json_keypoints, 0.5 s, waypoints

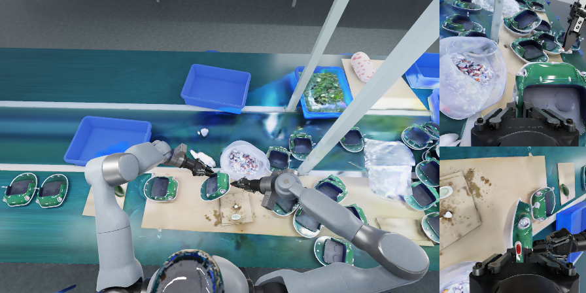R 420 -115 222, 26 64 -72, 19 70 69, 11. L 495 -24 149, -12 -80 -59, -98 -1 21, 14. Camera 77 -50 1233, 47 0 -88, 2 -100 1
{"right": {"points": [388.7, -192.1, 308.9, 416.9, -126.2, 211.4, 422.7, -104.7, 232.5]}, "left": {"points": [509.0, 72.4, 220.0, 478.4, -23.7, 152.8, 511.5, -23.4, 145.8]}}

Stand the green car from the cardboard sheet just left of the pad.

{"right": {"points": [386.8, -181.3, 298.2, 414.4, -115.8, 200.5, 420.1, -96.4, 219.0]}, "left": {"points": [509.0, 72.4, 220.0, 485.2, -23.7, 151.4, 504.7, -23.5, 147.2]}}
